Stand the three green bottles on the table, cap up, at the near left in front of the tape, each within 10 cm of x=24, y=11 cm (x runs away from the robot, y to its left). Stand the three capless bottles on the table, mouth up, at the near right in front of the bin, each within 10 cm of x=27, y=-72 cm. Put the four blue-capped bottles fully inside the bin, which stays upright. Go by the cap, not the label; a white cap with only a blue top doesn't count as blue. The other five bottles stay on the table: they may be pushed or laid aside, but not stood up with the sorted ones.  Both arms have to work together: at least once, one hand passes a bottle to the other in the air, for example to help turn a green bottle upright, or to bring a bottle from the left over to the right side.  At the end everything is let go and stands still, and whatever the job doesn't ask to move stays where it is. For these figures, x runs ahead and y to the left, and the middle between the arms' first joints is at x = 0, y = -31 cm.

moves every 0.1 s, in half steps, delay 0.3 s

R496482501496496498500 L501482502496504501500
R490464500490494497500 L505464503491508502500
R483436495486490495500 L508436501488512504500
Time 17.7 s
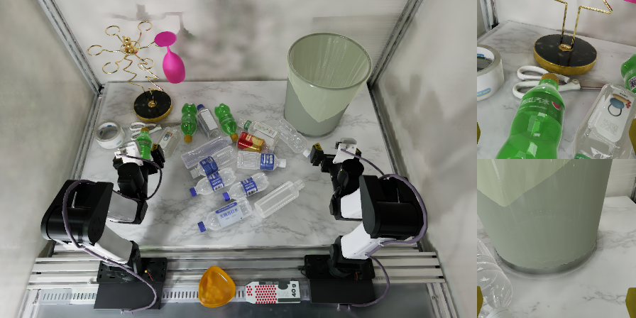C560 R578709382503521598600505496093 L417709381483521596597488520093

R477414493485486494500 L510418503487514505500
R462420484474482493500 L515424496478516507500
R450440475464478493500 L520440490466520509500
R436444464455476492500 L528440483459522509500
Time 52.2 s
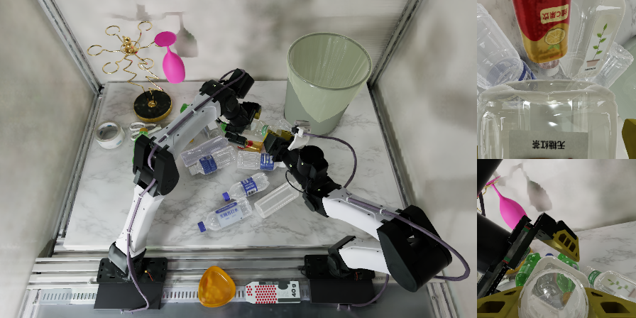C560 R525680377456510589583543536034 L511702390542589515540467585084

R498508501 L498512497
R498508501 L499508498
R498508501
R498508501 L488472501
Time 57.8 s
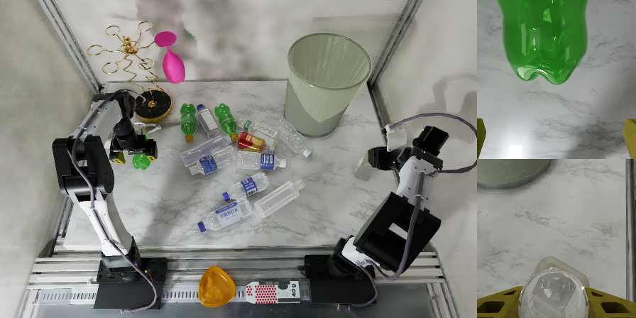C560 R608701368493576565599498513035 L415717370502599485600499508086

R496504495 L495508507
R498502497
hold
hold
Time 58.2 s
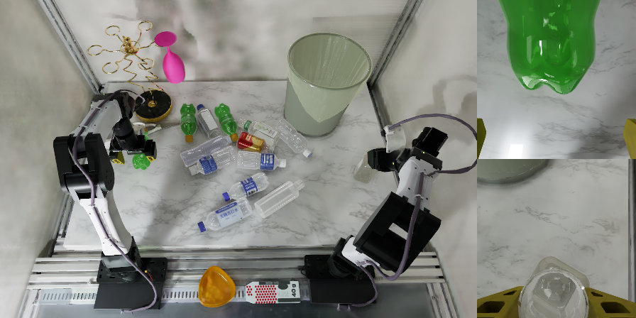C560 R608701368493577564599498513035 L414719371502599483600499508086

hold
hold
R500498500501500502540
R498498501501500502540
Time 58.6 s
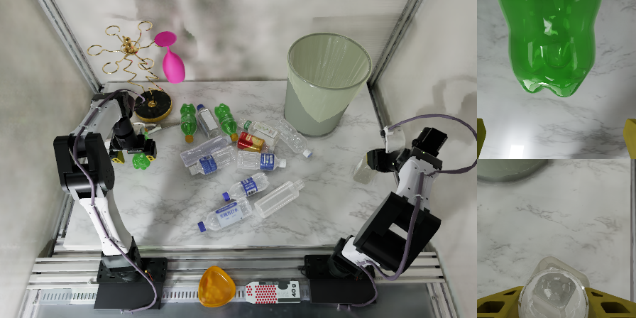C560 R608702367493577563599499513035 L414719372502599484600499508086

R498498501501500502540
R498498501501500502516
R498498501500498500511
hold
hold
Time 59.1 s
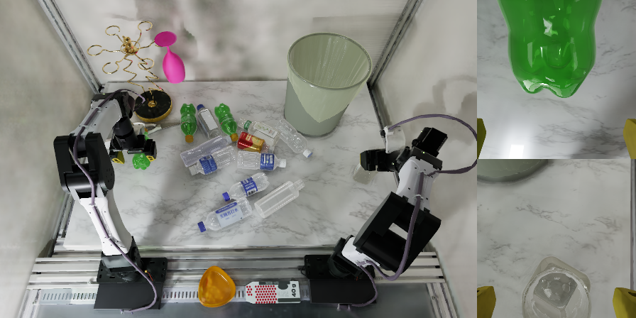C560 R608702367493577563599499513080 L414719372502599483600499508086

hold
hold
hold
hold
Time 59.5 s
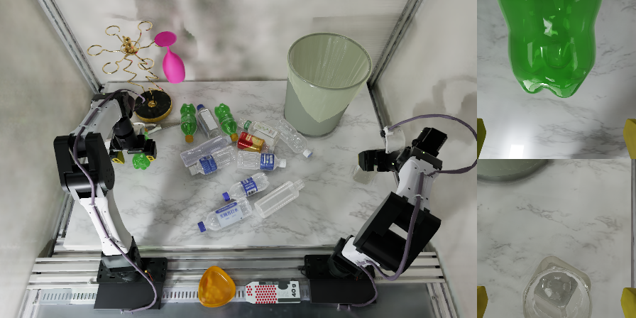C560 R608702367493578563599499513087 L414719372502599483600499508086

R503478485
R506456465
R505432448
R500406439506496495500
R470406442504484489500
R441424444497474487500
R417452453492466486500
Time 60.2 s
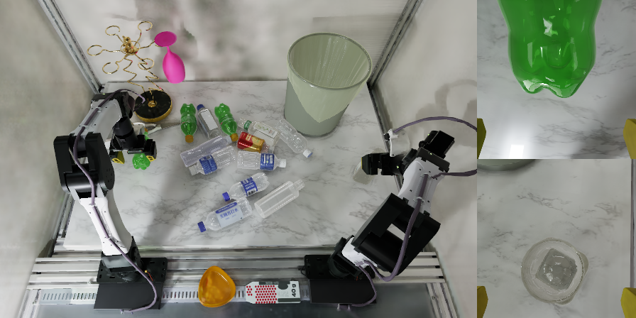C560 R609699362492579560599501512087 L414719372502599483600499508086

R407470459488464484500
R403482467485462481500
R410486469486464478500
R418492470486466476500
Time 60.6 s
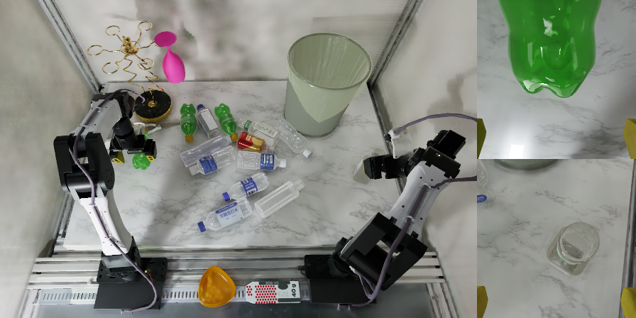C560 R602689355490580559597496523087 L414719372502599483600499508086

R424494471487466474500
R425498472487468474500
R428500473489470476500
R431502473489472476500
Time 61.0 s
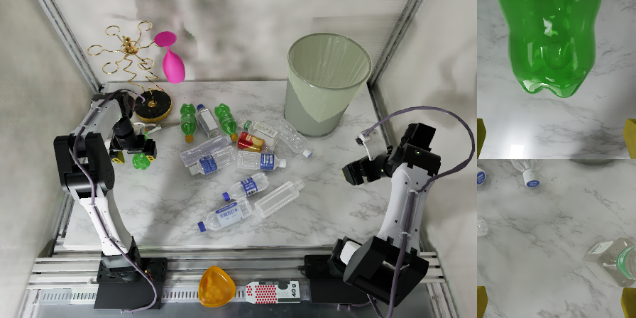C560 R585689352482585549589492546087 L414719372502599483600499508086

R435502475491474476500
R435502475491476476500
R437502478491476476500
R437502481493478478500
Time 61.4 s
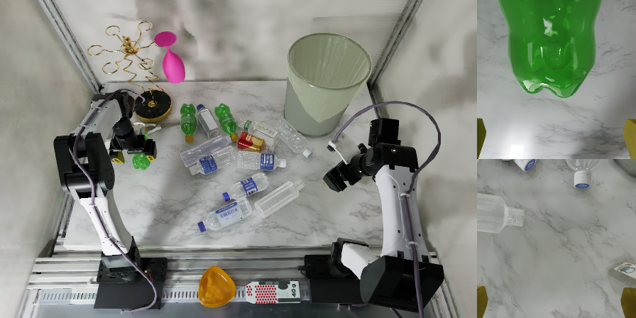C560 R570691349480590539573488567087 L414719372502599483600499508086

R438502485493478478500
R437502488494478477500
R437502488496478478500
R437502488498478478500
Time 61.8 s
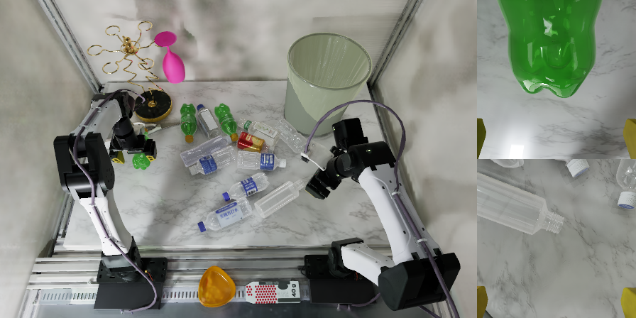C560 R556693344481594529556486582087 L414719372502599483600499508086

R439502490498480478500
R436502489498478478500
R434502491500478480500
R433502489500478480500
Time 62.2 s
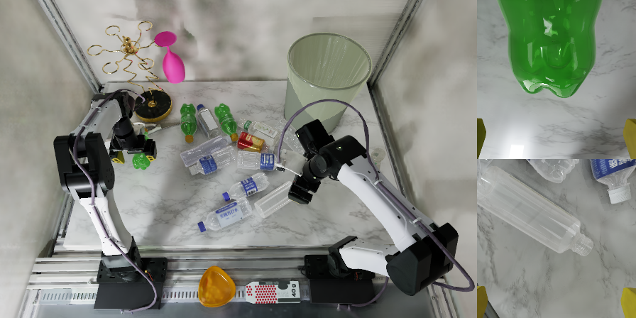C560 R542695341485597520537487592087 L414719372502599483600499508086

R435502488500478480500
R435502488501476479500
R435504485501476479500
R435506485501474479500
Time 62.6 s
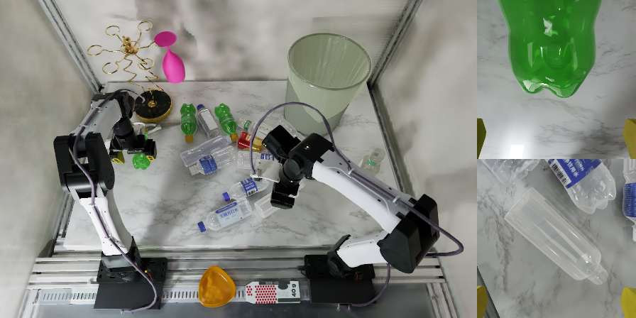C560 R528698338490599514518488598087 L414719372502599483600499508086

R435508485501474479500
R436510484501474479500
R438512483501472479500
R440512481501470479500
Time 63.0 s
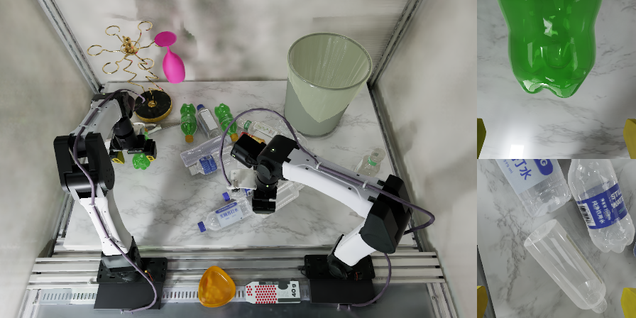C560 R514700334496599510500490600087 L414719372502599483600499508086

R440514481501468479500
R441520480503468478500
R446524479503468478500
R470516488504476482500
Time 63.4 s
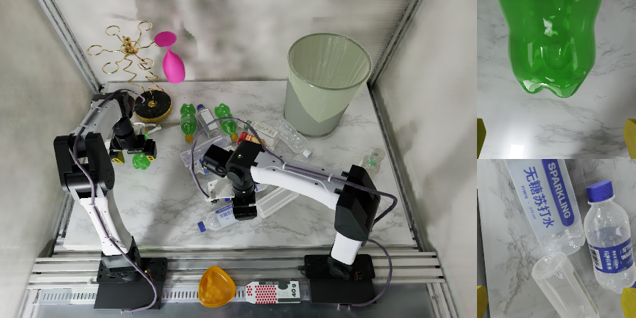C560 R501704330501600507484493599087 L414719372502599483600499508086

R478514492504478482500
R483512495504482482500
R477516493505482483500
R487518490503484485500
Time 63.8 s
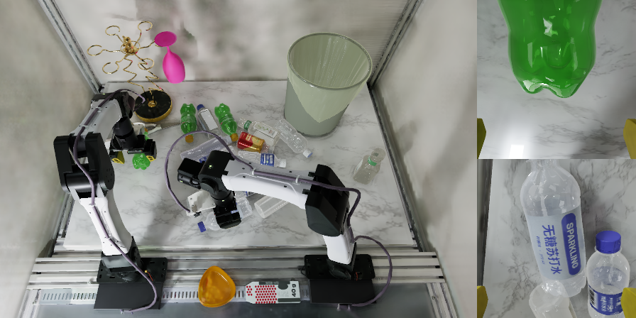C560 R490708327506600506469496595087 L414719372502599483600499508086

R497514492503486485500
R499508498505488486500
R497508500505490486500
R500510497505490486500
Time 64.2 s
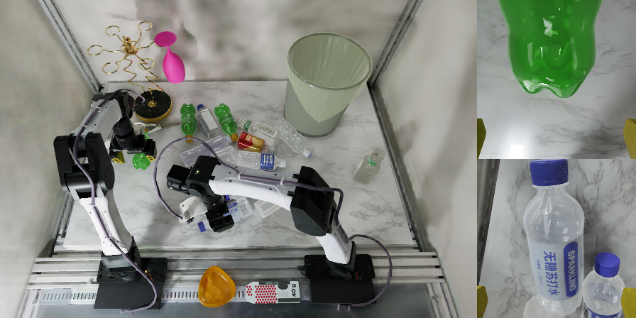C560 R485711325509599506463498593087 L414719372502599483600499508086

R502510496505490486500
R503510498505490486500
R500508497506490488500
R504506499506492488500
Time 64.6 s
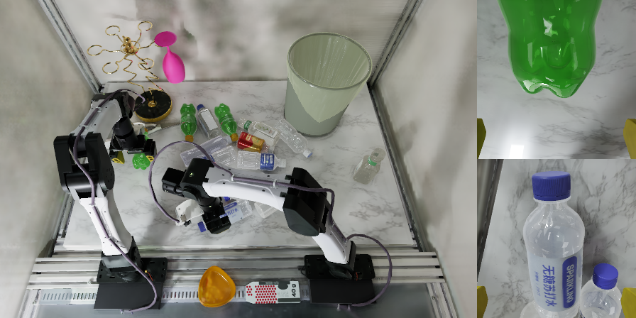C560 R482713324510599506459499591087 L414719372502599483600499508086

R508502501506494488500
R512500503504496489500
R514498505505496491500
R515500503504496489500
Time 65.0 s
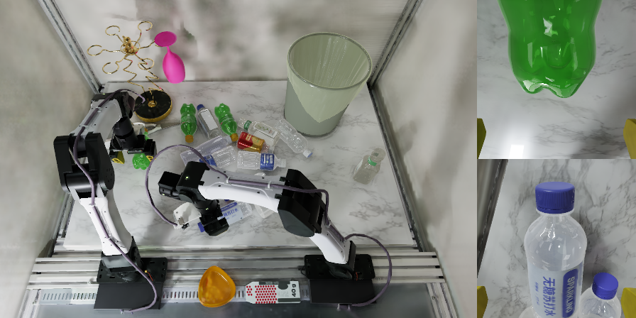C560 R481715323511599506456500590087 L414719372502599483600499508086

R515500503504496489500
R512500503505498491500
R508500501505498493500
R506498501
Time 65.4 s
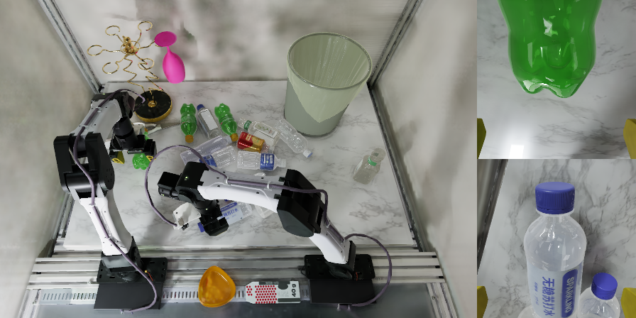C560 R481715323512599506455500590087 L414719372502599483600499508086

hold
hold
hold
hold
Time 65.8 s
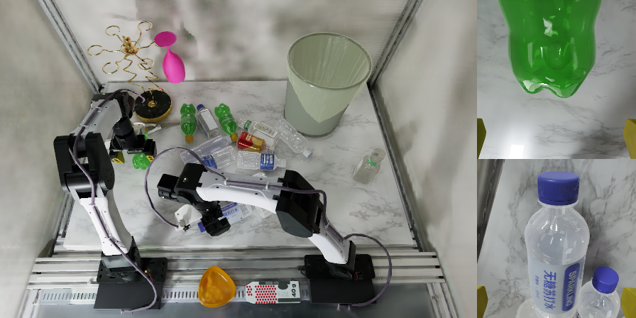C560 R482715324516598508454500589087 L414719372502599483600499508086

hold
R500520503 L499514511
R502538506 L496528524500498500500
R505560509 L494542538
R506574511 L493544546
R499562511 L492532545507496499500
R493554511499500506500 L492524545508496501500
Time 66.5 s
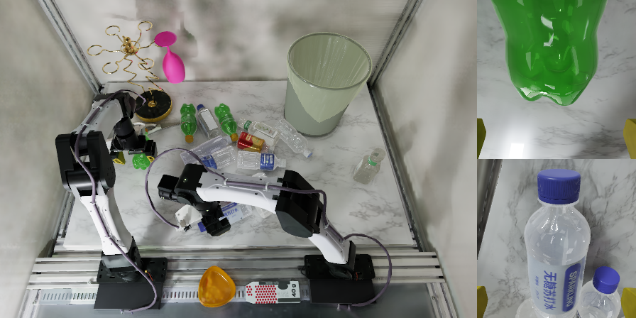C560 R483717324517598509454500589087 L414722372502598481600499508086

R491548512501500507500 L493520543510496500500
R496548511 L495520542510498500500
R499546511 L496520534508498501500
R499540511 L496516531508498501500
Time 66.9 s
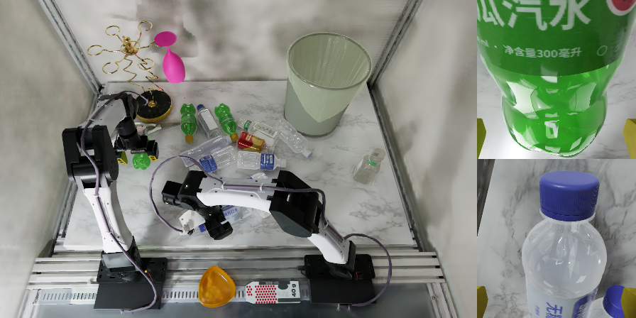C560 R484724323518598508453501588087 L413728376502598479600499508086

R499538511 L496514531508498501500
R501536512 L498514532508498501500
R503536510 L498514532508498501500
R505534509 L498512530507498499500
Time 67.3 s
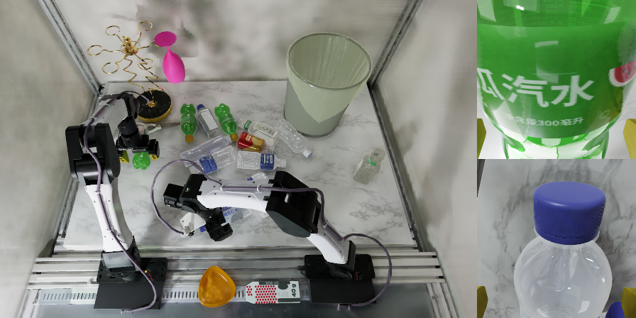C560 R484728323517598509453500588087 L413731378502598479600499508086

R505530509 L497508525507498499500
R505524509 L497504522507498499500
R505520509 L498502517507498499500
R505520509 L498502517506498501500
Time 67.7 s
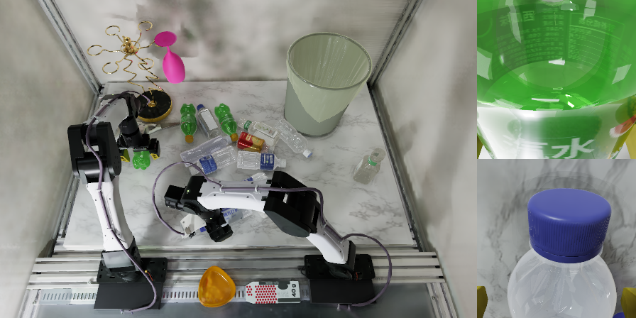C560 R483731324516598509452500588087 L412733381502598480600499508086

R505518509 L498504517506498501500
R503514508 L498504517506498501500
R500508503 L498502514506498501500
R499504498 L499502508
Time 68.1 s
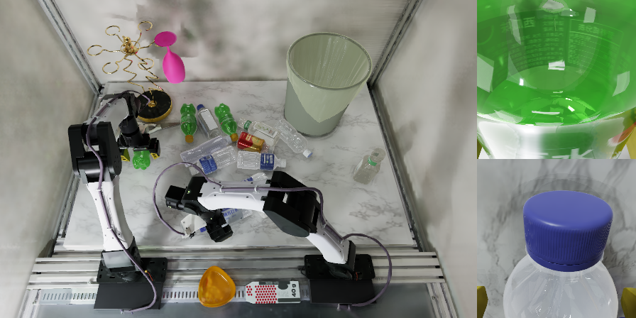C560 R484732324516598509453500588087 L412733381502598480600499508086

L499500506
hold
hold
hold
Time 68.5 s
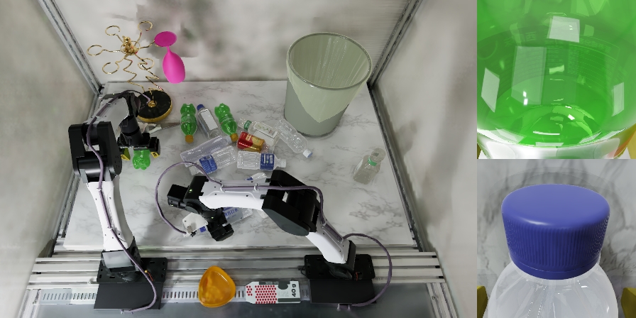C560 R484733325516598509453499588087 L412733383502598482600500509086

hold
R502500499500500500460 L500500500500500500460
R502500499500500500460 L499500498500500500460
R499498498500500500460 L499500498500500500460
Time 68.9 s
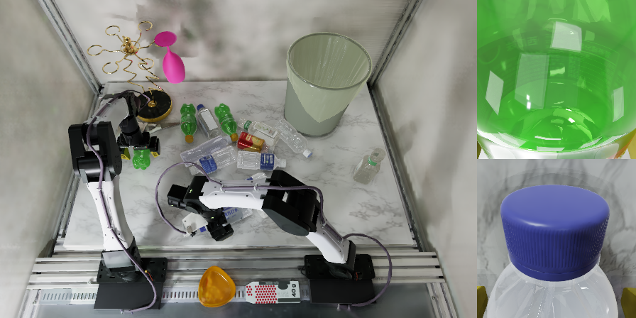C560 R484734325515598509453499588087 L412733383502599483600500509086

R499498498500500500460 L502500499500500500460
R499498498500500500460 L502500499500500500460
R499498498500500500460 L502500499500500500460
hold
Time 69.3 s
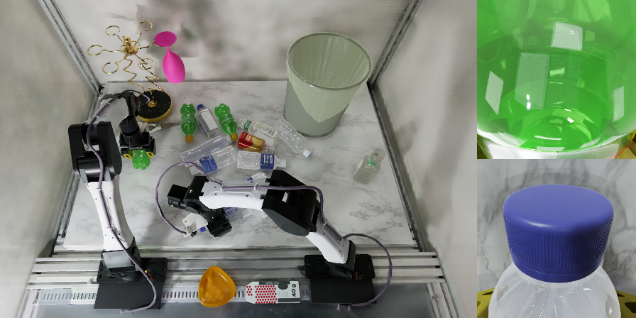C560 R484734325516598509453499588057 L412733384502599483600500510056

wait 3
R500468500 L501490489
R500438500 L502482480
R500410500 L503474472
R500418500 L503474475
R507438499 L505456468
R513456497 L506440459502502499490
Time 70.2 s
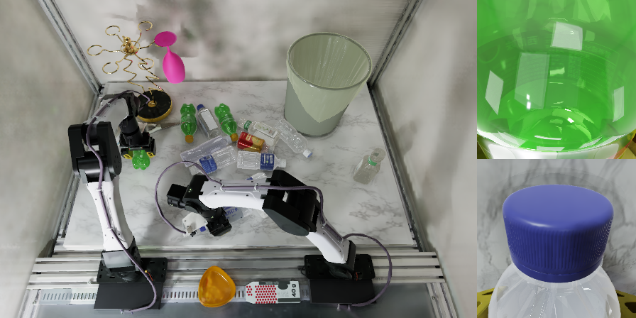C560 R484731325516598509453500588057 L412733383502598483600500510056

R509460498 L506420442504500502490
R502462499 L504408434505498503490
R500462500 L503426442
R498462501502500506490 L492440448511492511490
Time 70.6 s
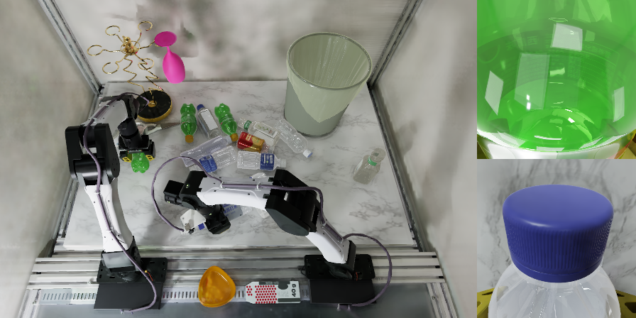C560 R484727325518598508453501588057 L412732379502598482600500510056

R497468502502500506490 L482454448520486520490
R499452508505506509490 L475464456527484525490
R505438513507510509490 L470462488537482527490
R509430518509512508490 L469470512538484526490
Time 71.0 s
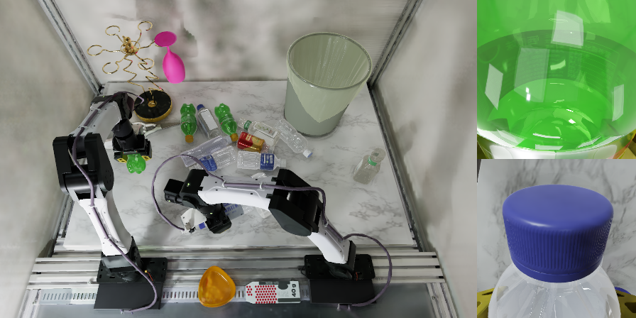C560 R485725325518598508453501588057 L413721373501599488599500511056

R514424534511518511490 L470482516535484526490
R521428547514520512490 L470484516535484526490
R527432557514522512490 L470482516535484526490
R521452547513518507490 L475478520532488521490
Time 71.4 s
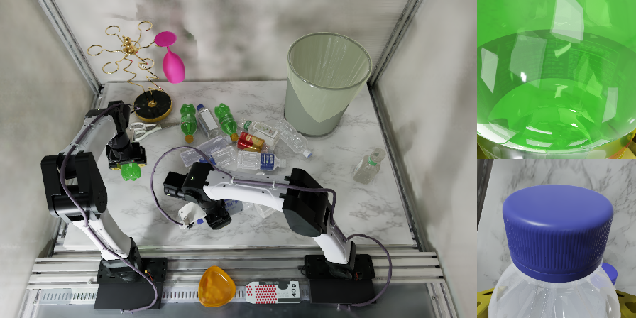C560 R484714326511599510455496589057 L410718365491600499597509521056

R520454551515518509490 L476476521533488522490
R522456557515518509490 L476476521534488524490
R524448570517520512490 L475478517535486526490
R518456562516518510490 L479474522532490521490
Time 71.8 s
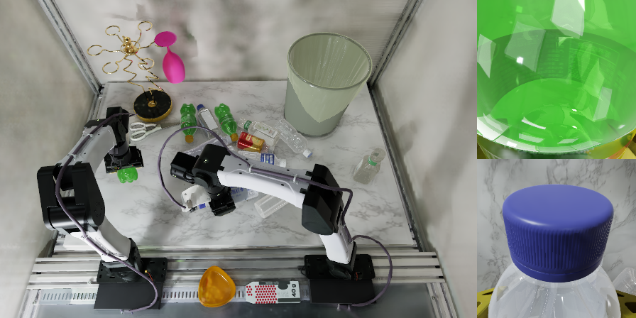C560 R487702332505599514464488592057 L406718364482598508594514530056

R518454562517516512490 L477472526534488521490
R519454564518516514490 L477474526536488523490
R524450573518518516490 L475474520538486526490
R518458565518516514490 L479472522533490522490
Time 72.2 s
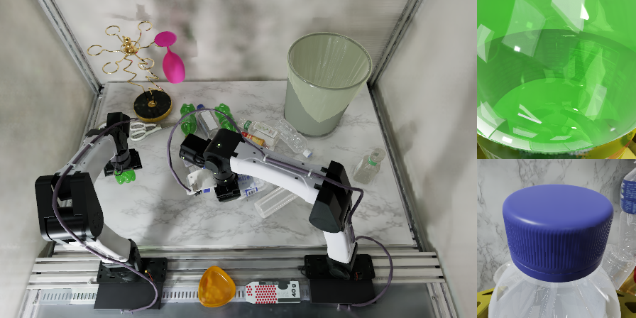C560 R491694340501598519472482594057 L404718364474595516591519537056

R516454566520514515490 L477468526536488523490
R516454569520514515490 L474466528539486523490
R519448579522516518490 L473468524540484525490
R516456572521514517490 L477466523534488521490
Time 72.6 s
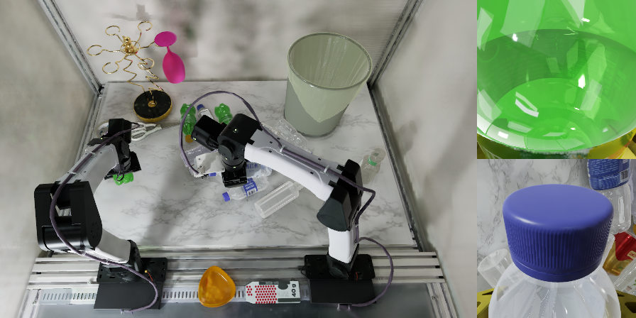C560 R496687347496597524482475595057 L401719364466591523587522543056

R514452570522512518490 L477462526537488522490
R513450571523512520490 L476462524540486525490
R515442584527514522490 L473462521541484526490
R506450576523512520490 L477460523536486523490
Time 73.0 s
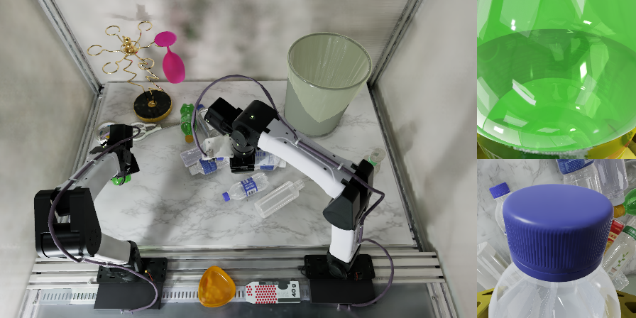C560 R501681354493595529491470595057 L399719363458586529583524550056

R503444579527510522490 L476456524539486523490
R505442580527510522490 L476454524541484524490
R514436589530514525490 L474456518543482525490
R506442579527512522490 L478456520539484523490
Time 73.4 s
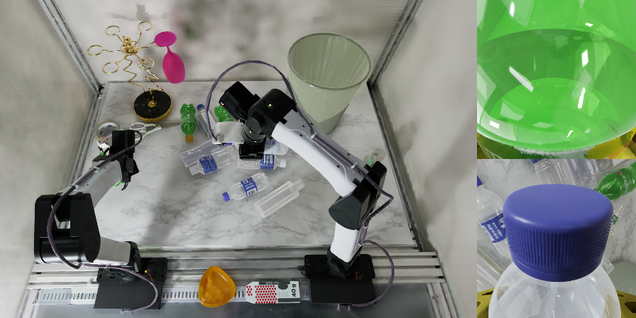C560 R507674362490593536500464593057 L396719364449578535578525557056

R505440578529510523490 L478454520540484522490
R506436579530510525490 L478452520543484522490
R514430589531512527490 L475452517545482525490
R506436579530510525490 L480452516540484522490
